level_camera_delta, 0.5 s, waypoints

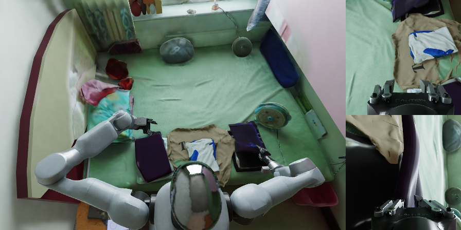R 611 1323 455, -15 51 84, -2 -86 52, 21. L -126 1037 485, 51 83 24, 2 26 -96, 54. Camera 1462, -2 87 49, 100 2 0

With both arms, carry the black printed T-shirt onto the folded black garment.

R508554439513500499479 L500500500500500500501
